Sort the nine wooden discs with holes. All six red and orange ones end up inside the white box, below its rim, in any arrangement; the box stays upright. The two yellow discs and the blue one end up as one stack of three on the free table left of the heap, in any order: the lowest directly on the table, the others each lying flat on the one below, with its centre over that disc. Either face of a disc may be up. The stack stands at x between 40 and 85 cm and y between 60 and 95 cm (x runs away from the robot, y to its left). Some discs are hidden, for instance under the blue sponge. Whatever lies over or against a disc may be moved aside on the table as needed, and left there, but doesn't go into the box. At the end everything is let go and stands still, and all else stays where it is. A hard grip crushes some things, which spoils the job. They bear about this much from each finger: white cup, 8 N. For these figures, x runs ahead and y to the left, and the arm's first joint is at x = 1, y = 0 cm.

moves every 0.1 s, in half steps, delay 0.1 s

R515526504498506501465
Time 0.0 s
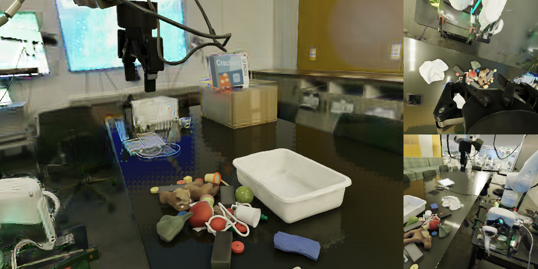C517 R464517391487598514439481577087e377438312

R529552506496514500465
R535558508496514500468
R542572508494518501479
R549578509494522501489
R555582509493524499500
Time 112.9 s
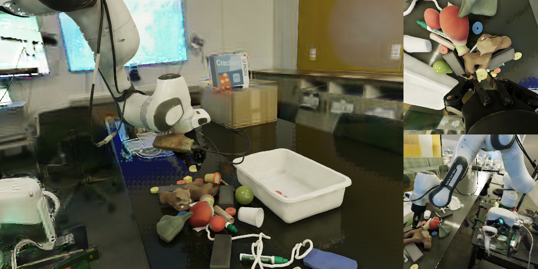C517 R484598470513595529411498545034e430466375

R442482522496504497490
R434480528496506497490
R448480521496506497490
R444480527496504497490
R443480530496504497490
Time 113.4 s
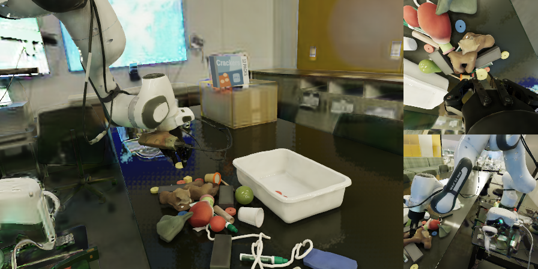C517 R471598478513595529411498545034e424466379

R438482537496504497490
R452484525495506498490
R449486527495506498490
R446490531493506499490
R439490539493504499490
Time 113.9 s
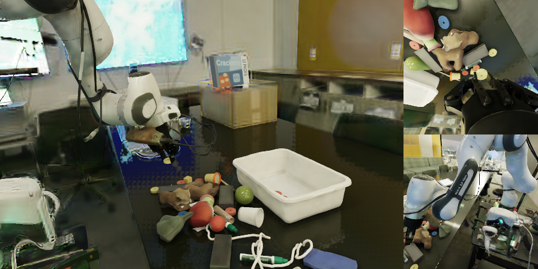C517 R459596485513594531410498544034e418466382

R454494529493504499490
R452500534492504497490
R451504537492506497490
R444508545494506496490
R458506536494506496490
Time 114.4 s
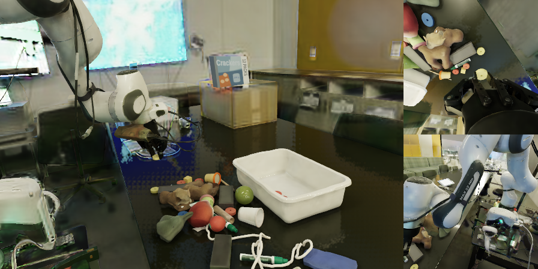C517 R447595493512595530410498543034e412467385

R458516538494506496490
R460524542494506496490
R456530551494506496490
R468526540494506496490
R473538544494506496490
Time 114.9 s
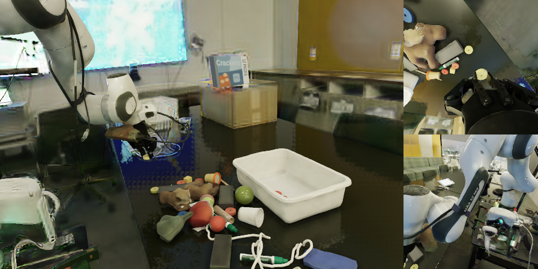C517 R436598502512595530410497543034e407472390

R480550545494506496490
R481562552494506496490
R489552541494506496490
R497562539495506494490
R506570539495506494490
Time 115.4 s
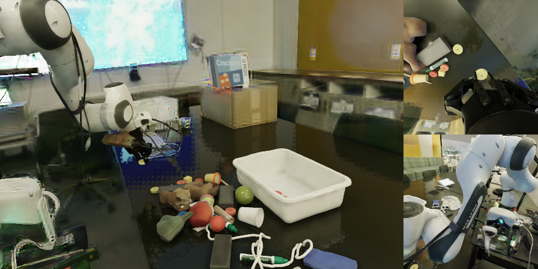C517 R429607509511595530410497543034e405482396

R510576539495506494490
R511564532496506495490
R514560529496506495490
R517550525496506495490
R518544523496506495490
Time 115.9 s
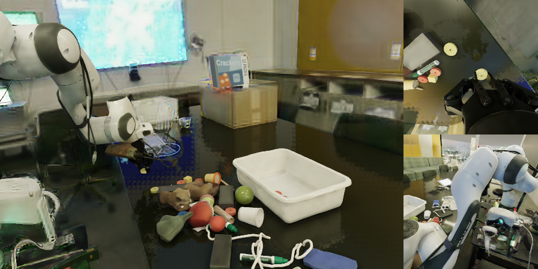C517 R429619514512595529410498543034e404494400

R519538520496506495490
R519532515496506495490
R517526512496506497490
R515516508496506497490
R513514505496506497490
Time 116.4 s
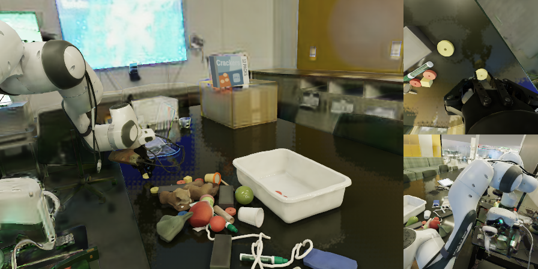C517 R430626517512595530410498543034e405502402

R512514503495506498490
R513516500495506498490
R513516498495506498490
R513512498496506497490
R510506497496506497490
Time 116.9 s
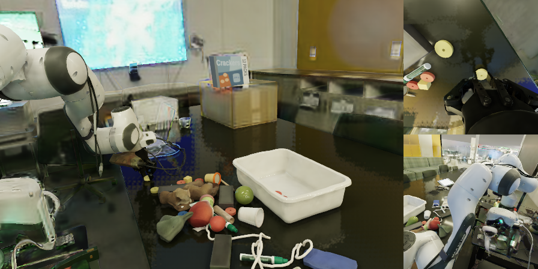C517 R431629517512595529410498543034e405505403

R509500500496506497490
R509498500496506497490
R510496502496506497490
R509498500496506497490
R508498498496504497490
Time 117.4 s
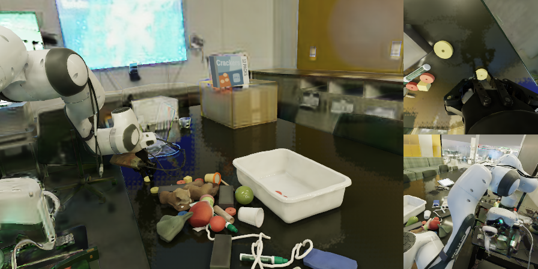C517 R431630518513595529410498544034e405506403

R508500498
R504500498
hold
hold
hold
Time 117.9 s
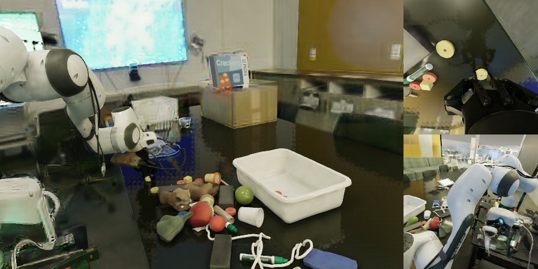C517 R432630517514595528411500545034e405506403

hold
R500500500500500500519
R500500500500500500519
R500500500500500500519
R500500500500500500512
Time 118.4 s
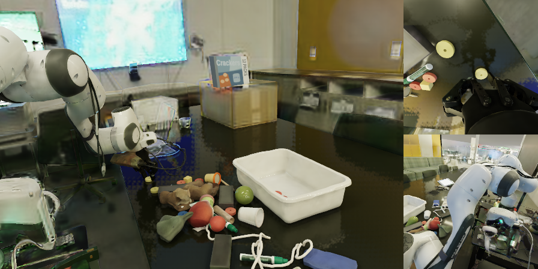C517 R432630517514595528411500545046e405506403

hold
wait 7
R496468487498496501500
R492436475497492499500
R497414457493478499500
R500402436488464497500
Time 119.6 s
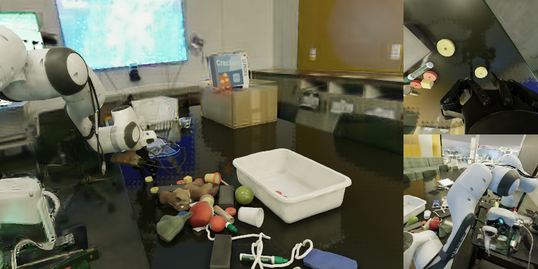C517 R432627518514595528410500544053e406504402

R504416422484454499500
R506436417480450501500
R507460419481446502500
R505476424483446502500
R503486429484444503500
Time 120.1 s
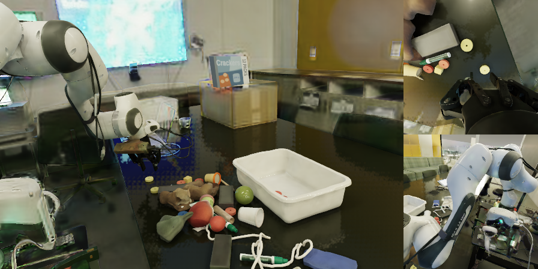C517 R436616510511597523402506521053e411492398

R503488434486444503500
R503488438487442504500
R505486442488442503500
R505484442489442505500
R504484445489444505500
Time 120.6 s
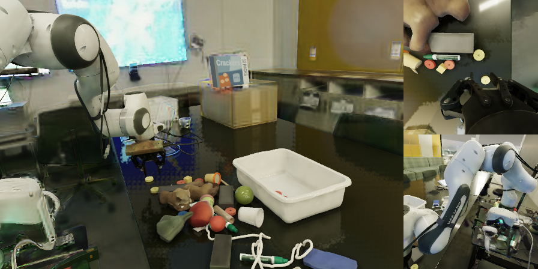C517 R440618501504599517401506489053e419489395

R496482455493458504500
R494482461495460503500
R491482462495462504500
R491484462495462504500
R491482467495470504500
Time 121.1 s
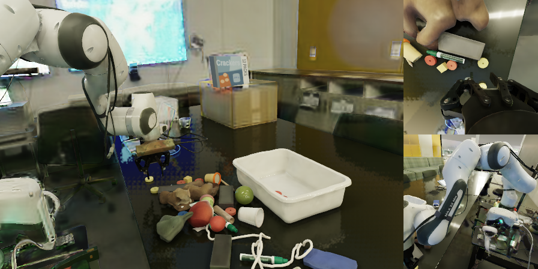C517 R443618496500599512406504466053e425488393

R493482468497472504500
R491482469497472504500
R491482469497470504500
R492482466495468504500
R489480472497474504500
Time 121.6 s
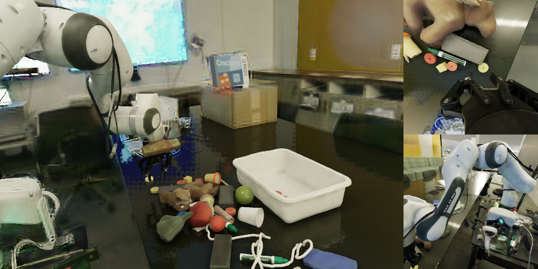C517 R445619493497599510411502454053e428488391

R487480478500482504500
R483480484502488504500
R481480485501490502500
R481480485501490502500
R482480486501490502500
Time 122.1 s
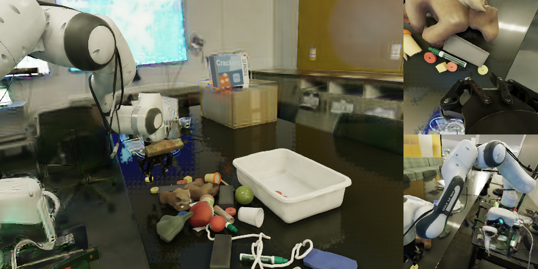C517 R446619491495600509414501449053e429487390

R485482487501492502500
R491488486
R495496489
R497502495
R500504500
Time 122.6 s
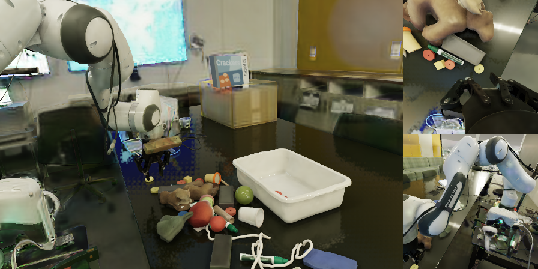C517 R444616489494599508416500445053e429484388

R501504506
R502504508
R502504508
R502504508
R501504506
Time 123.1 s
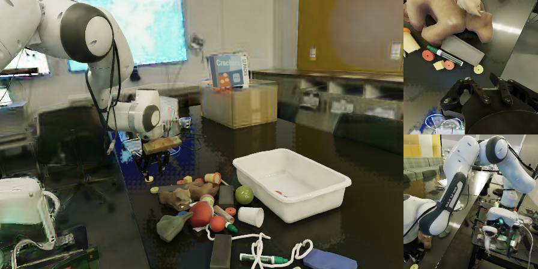C517 R444616489494599508417500445053e429484388

R501504506
R500504504
R500506504
R502514513
R501522520
R500550522
R499576525
R497582521
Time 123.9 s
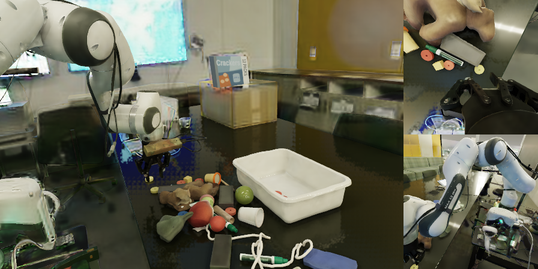C517 R443618490494599509416499445053e430486389

R498578519
R502558517
R505538515
R506520513
R507510510
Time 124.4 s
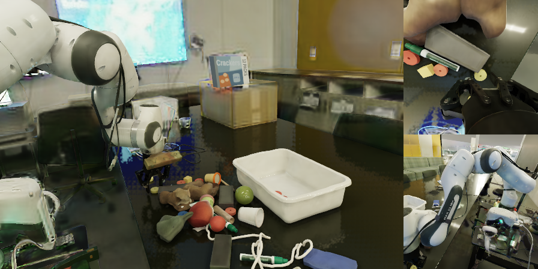C517 R442630491492599509416498445053e430495392

R506506508
R507504505
R505504506
R505504506
R504504505498500496460
R504504505498500496460
R504504505498500496460
